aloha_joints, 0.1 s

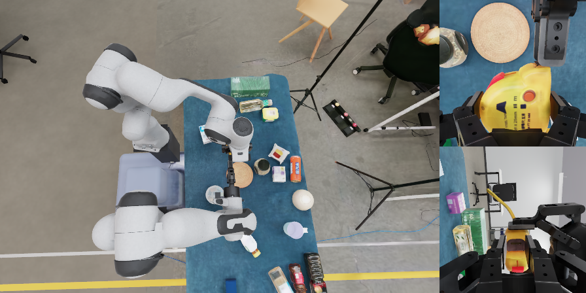R joints 3 9 -4 -144 92 89 72, 420 4 250, 2 100 1, 2 -1 100, 21. L joints -9 -8 -13 -133 -1 125 23, 450 66 252, 0 1 -100, -100 0 0, 67. Camera 357 -209 1258, 2 29 -96, 100 -6 0
[-0.166, -0.143, -0.224, -2.321, -0.023, 2.175, 0.408, 0.79, 0.060, 0.161, -0.063, -2.520, 1.598, 1.559, 1.264, 0.25]

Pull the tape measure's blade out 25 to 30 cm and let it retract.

[-0.168, -0.144, -0.232, -2.322, -0.028, 2.173, 0.401, 0.32, -0.021, 0.197, -0.141, -2.479, 1.460, 1.465, 1.257, 0.00]
